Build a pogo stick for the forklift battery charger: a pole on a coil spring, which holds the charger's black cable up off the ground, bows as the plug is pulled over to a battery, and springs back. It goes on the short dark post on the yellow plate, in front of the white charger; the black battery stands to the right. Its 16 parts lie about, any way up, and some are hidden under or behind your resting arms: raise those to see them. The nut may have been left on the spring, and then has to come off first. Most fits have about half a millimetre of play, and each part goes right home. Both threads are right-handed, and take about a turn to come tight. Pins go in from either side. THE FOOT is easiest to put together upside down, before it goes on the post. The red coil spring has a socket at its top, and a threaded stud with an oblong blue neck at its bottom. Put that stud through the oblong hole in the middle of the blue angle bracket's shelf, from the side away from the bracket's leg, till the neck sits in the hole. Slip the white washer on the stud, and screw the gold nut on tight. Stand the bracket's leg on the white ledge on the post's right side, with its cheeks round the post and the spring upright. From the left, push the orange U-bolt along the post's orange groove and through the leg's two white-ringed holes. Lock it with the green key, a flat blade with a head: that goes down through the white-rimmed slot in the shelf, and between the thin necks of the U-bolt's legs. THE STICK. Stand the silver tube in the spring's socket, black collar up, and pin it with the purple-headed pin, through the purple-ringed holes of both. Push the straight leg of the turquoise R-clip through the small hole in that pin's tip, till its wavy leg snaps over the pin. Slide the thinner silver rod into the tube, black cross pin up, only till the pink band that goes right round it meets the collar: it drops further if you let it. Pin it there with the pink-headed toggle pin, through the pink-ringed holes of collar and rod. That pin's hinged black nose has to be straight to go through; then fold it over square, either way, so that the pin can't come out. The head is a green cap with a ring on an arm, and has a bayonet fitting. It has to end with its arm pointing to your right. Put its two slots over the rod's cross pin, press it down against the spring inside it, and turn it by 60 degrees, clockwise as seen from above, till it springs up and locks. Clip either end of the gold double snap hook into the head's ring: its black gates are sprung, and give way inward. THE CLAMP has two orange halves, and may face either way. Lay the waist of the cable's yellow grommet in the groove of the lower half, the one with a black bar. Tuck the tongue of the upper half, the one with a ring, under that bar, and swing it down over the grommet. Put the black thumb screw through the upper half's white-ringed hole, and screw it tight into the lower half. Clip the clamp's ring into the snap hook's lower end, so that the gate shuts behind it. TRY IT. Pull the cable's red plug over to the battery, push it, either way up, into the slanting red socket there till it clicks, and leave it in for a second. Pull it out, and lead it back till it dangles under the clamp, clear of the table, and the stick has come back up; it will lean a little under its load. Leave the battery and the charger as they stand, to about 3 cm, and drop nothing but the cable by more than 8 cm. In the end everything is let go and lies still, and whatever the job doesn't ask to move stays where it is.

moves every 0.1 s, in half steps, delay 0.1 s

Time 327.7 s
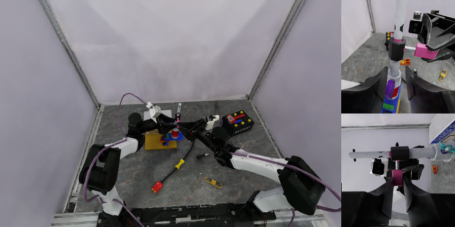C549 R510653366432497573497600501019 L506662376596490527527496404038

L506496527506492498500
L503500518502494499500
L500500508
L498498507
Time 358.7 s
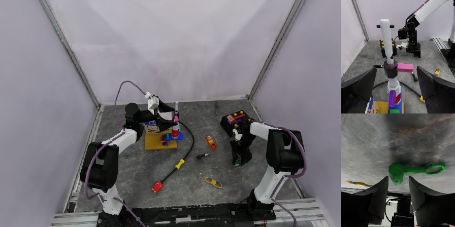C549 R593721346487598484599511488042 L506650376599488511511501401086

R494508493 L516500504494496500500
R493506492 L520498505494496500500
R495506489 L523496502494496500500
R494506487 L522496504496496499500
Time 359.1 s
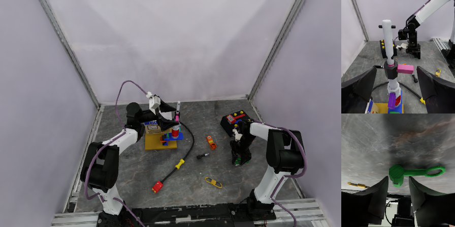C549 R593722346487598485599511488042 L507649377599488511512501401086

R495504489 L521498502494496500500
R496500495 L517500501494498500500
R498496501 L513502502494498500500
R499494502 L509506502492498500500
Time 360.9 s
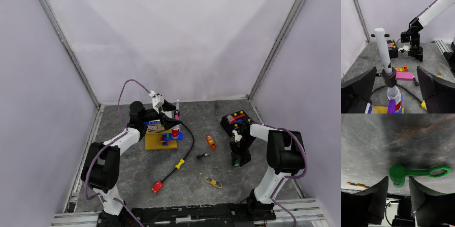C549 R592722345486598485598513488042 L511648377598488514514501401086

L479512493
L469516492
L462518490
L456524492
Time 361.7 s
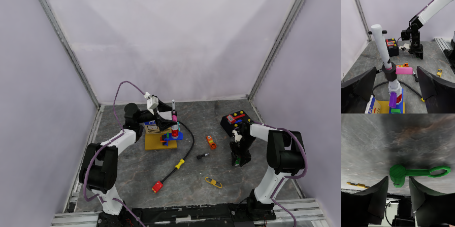C549 R592722345486598485598513488042 L505650377598488514514502401086

L490522495
L496510501
L502504506
L508502506
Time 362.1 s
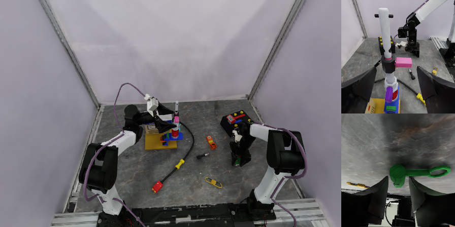C549 R592722345486598485598513488042 L504652375599490512512497401086

L510500507
L513498509
L515496510506496498500
L515492515508494498500
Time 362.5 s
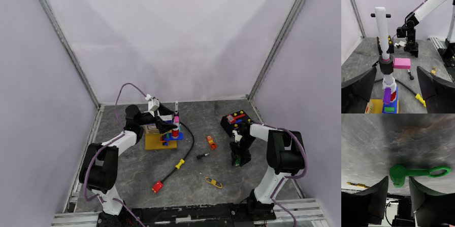C549 R592722345486598485598513488042 L506653374599490511511496401086

L513490517510494497500
L514484519512494497500
L514482519513494496500
L510482520513492496500
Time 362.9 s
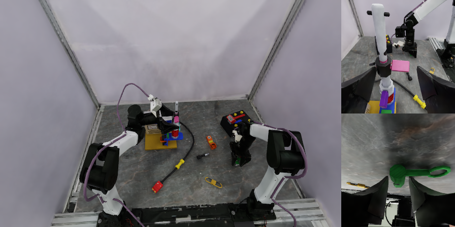C549 R592722345486598485598513488042 L508654374599491511510494401086

L506484519513492496500
L502486520513492496500
L499484519513494496500
L499484519513494496500
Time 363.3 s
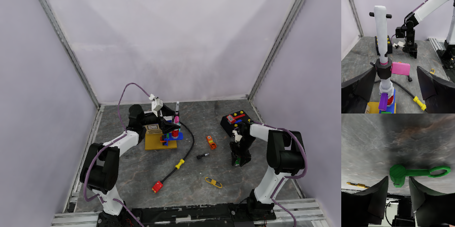C549 R592722345486598485598513488042 L509653374599491511511493401086

L499484519513494496500
L501486516513494496500
L499488513512496497500
L500492506508498498500
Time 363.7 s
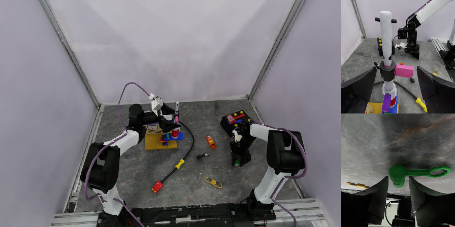C549 R592722345486598485598513488042 L509652375599490513513496401086

L499496502
hold
hold
hold
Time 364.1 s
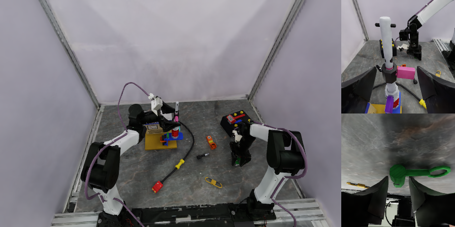C549 R592722345486598485598513488042 L509651376598488513513500401086

hold
L500504500
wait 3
L504504499
L508506500
L513508501
L516510499
R500500500500500500460 L516506497
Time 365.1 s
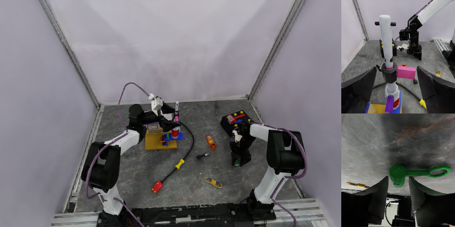C549 R592722345486598485598513488042 L509652376598488513513499401086

R500500500500500500460 L512502499
R500500500500500500471 L506500500
R500500500500500500477 L506502498
R500500500500500500477 L506502498
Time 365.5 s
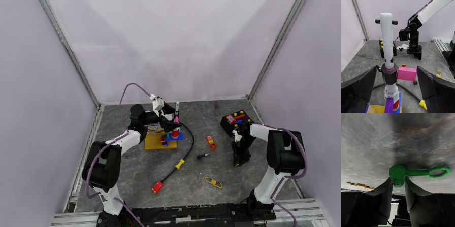C549 R592722345486598485598513488024 L511652376598488513513499401086

R500500500500500500477 L506500498
L506502498500500500473
L504500499500500500473
L502500499500500500480
L500500500500500500493
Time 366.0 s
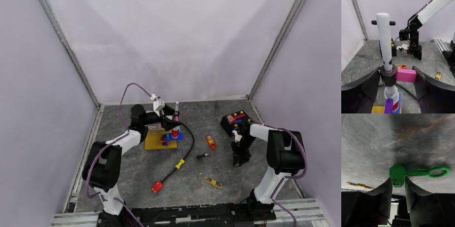C549 R592722345486598485598513488024 L511652376598488513513499401067

L498500501500500500493
L498500501500500500493
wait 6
R485474506507496504490 L500500500500500500514
R473446514514492506490 L500500500500500500514
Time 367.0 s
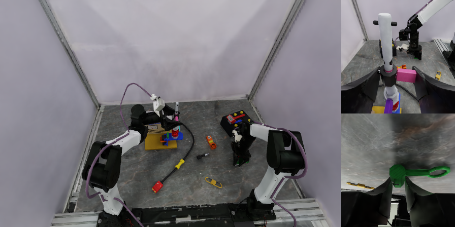C549 R592722345486598485598513488024 L511652376598488513513499401067

R466434518519490509490 L500500500500500500512
R455416523524488512490 L500490500
R451410527527486513490 L500480500
R456416527525488514490 L500476500
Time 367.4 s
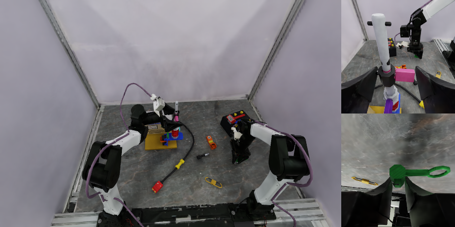C549 R588715346484598493599515493024 L511652376598488513513499401079

R452412528527486513490 L496470499501502502500
R450408529527486515490 L493468498501504502500
R453416526525486514490 L493466496
R450410529527486515490 L490466495503510503500
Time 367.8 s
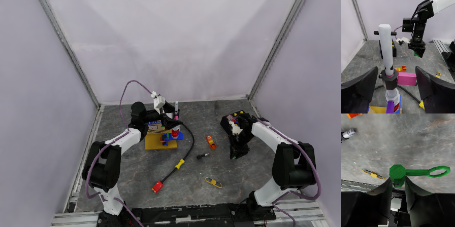C549 R582704348480598502598520501024 L512650377599489513513498401079

R450408527527484515490 L484470496502512506500
R451414525525484516490 L482472497502512506500
R447408526530484516490 L483480499502514506500
R445406526532484516490 L484488496498516507500
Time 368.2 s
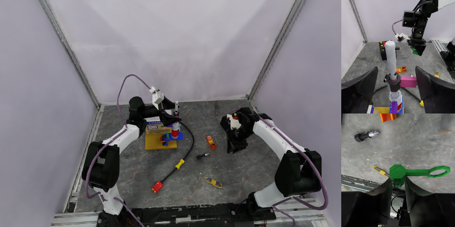C549 R577693351475596512597524510024 L510644378599490509509500400079

R449412525530484516490 L487494498498516507500
R444406529532482518490 L489500497497512505500
R444406529534482517490 L492506494497508505500
R445412526532484516490 L496508493497506503500
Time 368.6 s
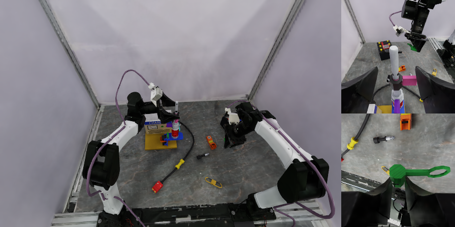C549 R570683354469593522594527519024 L509642379600492504504501400079

R441406525534482517490 L496506495
R439402528537482519490 L497502497
R444408529535482519490 L497502497
R440404530539482520490
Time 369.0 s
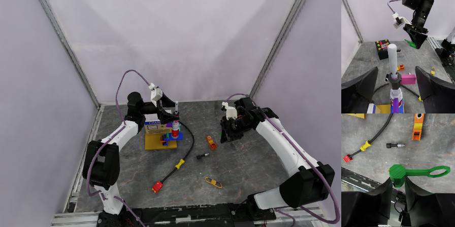C549 R564673356463588530591528530024 L509643378600493502502500400079

R435398535542482521490
R438402537541482519490
R431394541545480520490 L498500501500500500460
R429392541546480522490 L499500502500498500460
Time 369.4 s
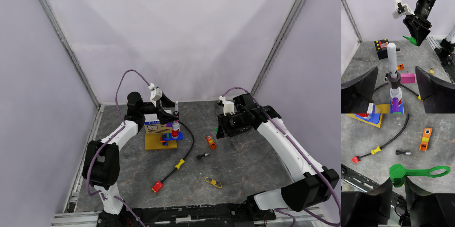C549 R557664358456582537587529540024 L508643378600493502502499400074

R434398538543482521490 L501500502500498500462
R430392539546480524490 L501498502500498500489
R427390542548480523490 L500498500500498500493
R430394539546480524490
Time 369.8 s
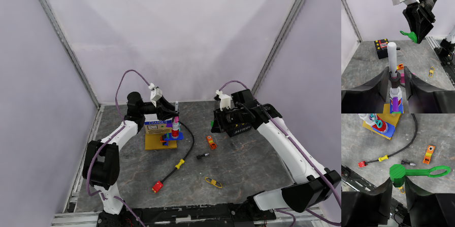C549 R550657360449575543583528549024 L508643378600493502502499400032

R424388541548480523490 L500496500502500499469
R423388543550480523490 L500496500502500499469
R427394542548480522490 L500496500502500499481
R425398544548480522490 L502498499500500500489
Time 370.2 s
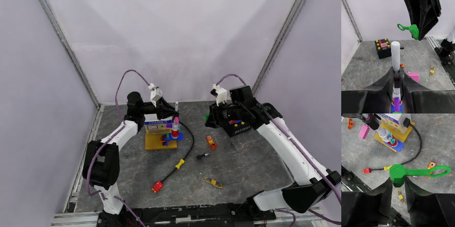C549 R540646363440562550576525560024 L508643378600493502502499400012

R424402547546480522490 L501498498500500500489
R419402551548478522490 L501498498500500500489
R414400550548478522490
R413398550550478521490
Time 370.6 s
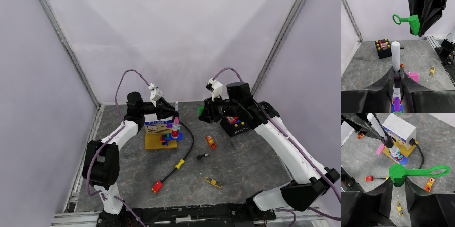C549 R533639367433552553571521568024 L508643378600493502502500400012

R412396548550478521490
R413394546550478521490
R413396546550480521490
R413396546550480523490
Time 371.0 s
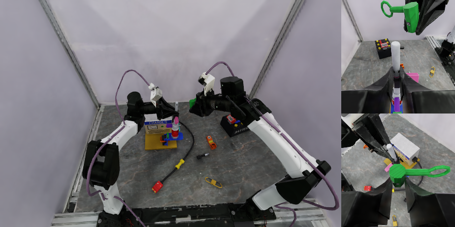C549 R523631372426541554563514576024 L508643378600493502502499400012

R417400543548480522490
R435412533541484519490
R442432529539486518490
R448448523536486517490
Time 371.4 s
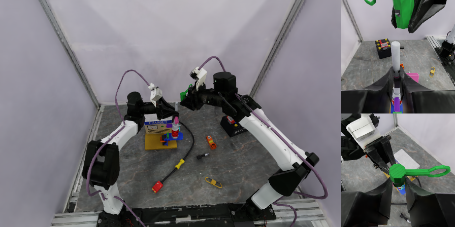C549 R513624377420529553557507582024 L508643378600493503502499400012

R452458522532488516490
R462480519524490512490
R470500517517492510490
R477504513514494506490
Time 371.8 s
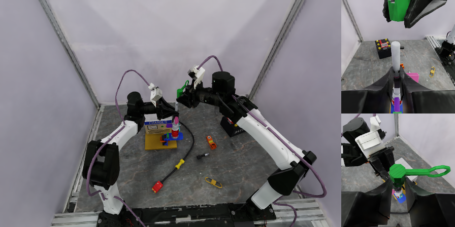C549 R508621379417520553554502584024 L508643378600493503502499400012

R480498510514494506490
R481486507517494508490
R483482505517494510490
R485484504517494510490
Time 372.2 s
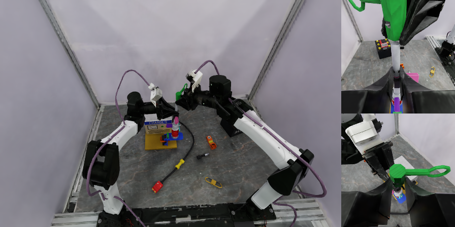C549 R507626380417522552554502584024 L508643378600493503502499400012

R486478502517494510490
R489474499515494508490
R491474496514496506490
R493476496512496505490
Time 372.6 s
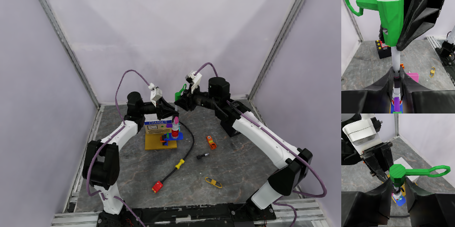C549 R506627381417519552553501585024 L508644379600493503503499400012

R493474496512496505490
R493474496512496505490
R493476496512496505490
R494476495510496505490
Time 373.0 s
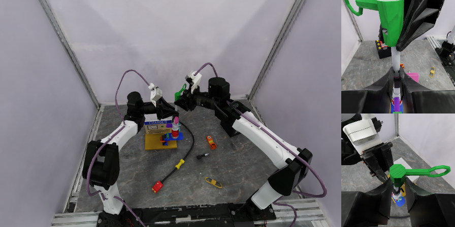C549 R506627381416518552553500585024 L508643378600493503503499400012

R497478497507498504490
R499480498505498503490
R501484498
R501488498
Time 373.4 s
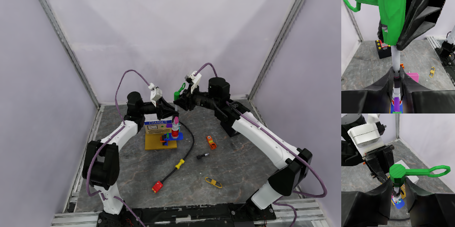C549 R505626381415516551551498586024 L508643378600493503503499400012

R502488499
R502488499
R502490499
R500490500
R500490500
R500494500
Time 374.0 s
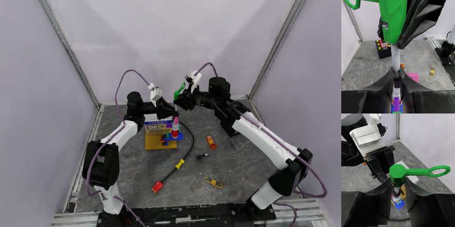C549 R505625380415515551551498586024 L508643378600493503503499400012

hold
R500508500
R500510500
R501510502
R500510500
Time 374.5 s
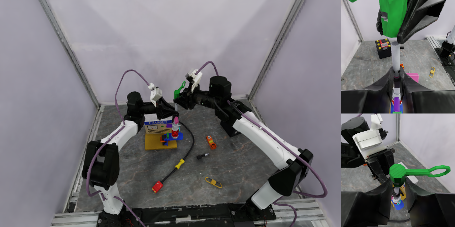C549 R505623380415514551551497586024 L508643378600493503503499400012

R501508502
R501506502
R501506502
R501506502
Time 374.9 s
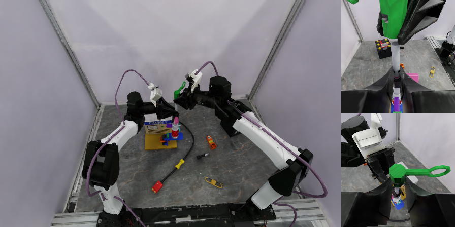C549 R505624380415514551551497586024 L508643378600493503503499400012

R501504502
R501504502
R500506500499496504490
R499510498498492507490
R499514498498492507490
R499514496497492505490
R502508499
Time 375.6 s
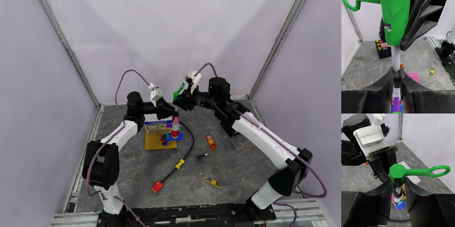C549 R504626379413515548548498588024 L508643378600493502502499400012

R505504503
R506504505
R507506504
R508502506
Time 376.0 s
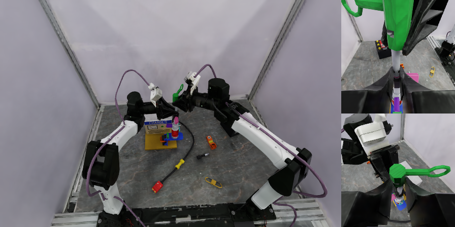C549 R504626379413514546547499588024 L508643378600493502502500400012

R508500506
R508500506
R508500506
R507500504
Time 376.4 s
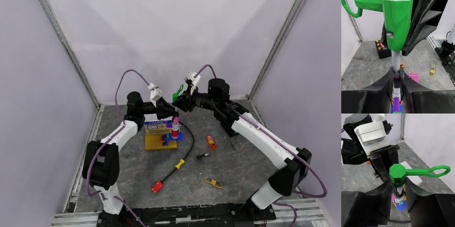C549 R504627379412514546547499588024 L508643378600493502502500400012

R504498501
hold
hold
hold
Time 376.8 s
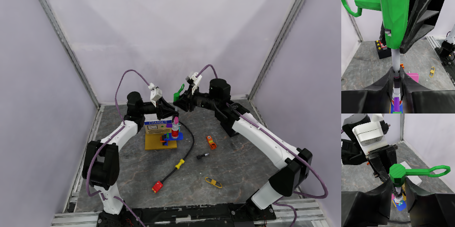C549 R505626379412513547547500588024 L508643378600493502502500400012

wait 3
R502502501498502499490
R503502503
R503502503
R503502503
R503504503
R503506503
R503508503
R503510503
R502512501497502497490
R502514501
R502514501
R502514501
R501512502
R501510502
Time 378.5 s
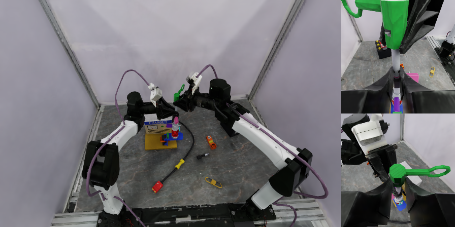C549 R505627379413513547547500588024 L508643378600493502502500400012

R502510501
R500510500
R500508500
R500506500
R500506500
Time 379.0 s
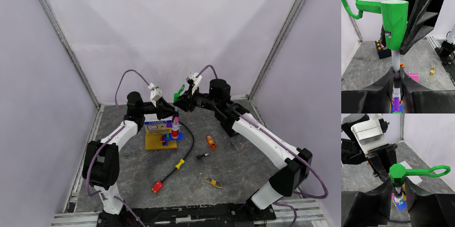C549 R505627379413513547547500588024 L508643378600493502502500400012

R500506500
R500506500
R500506500
hold
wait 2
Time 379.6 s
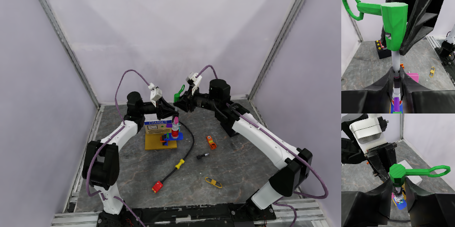C549 R505628380413514547548501588024 L508643378600493502502500400012

hold
hold
R498494501
R498494501
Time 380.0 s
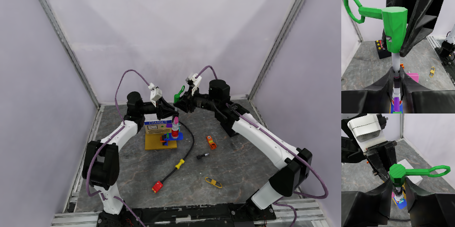C549 R505629379413515547548501588024 L508643378600493502502500400012

R498498501
R498500501
R498504501
R498508501
R498508501
R498504501
R498496501
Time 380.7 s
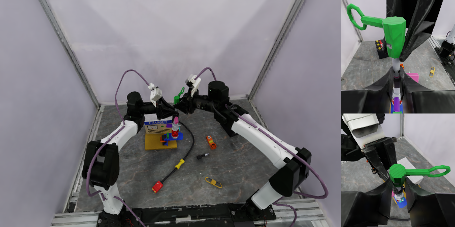C549 R505631380413516547548502588024 L508643378600493502502500400012

R498490501
R500488500
R500486500
R500486500
